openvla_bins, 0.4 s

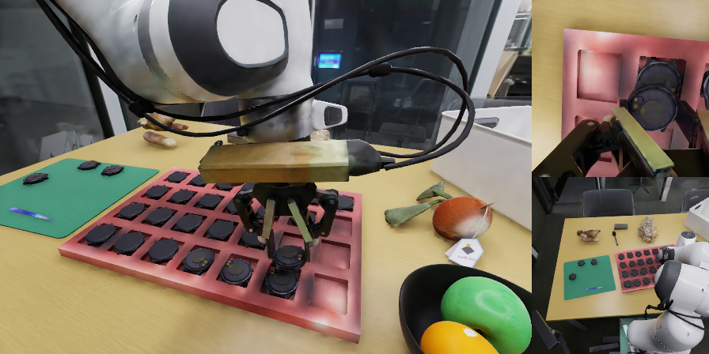R 34 107 378, 11 93 35, -96 1 26, 46. Camera 330, -2 -88 -47

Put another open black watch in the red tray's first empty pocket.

146 138 115 128 132 131 18
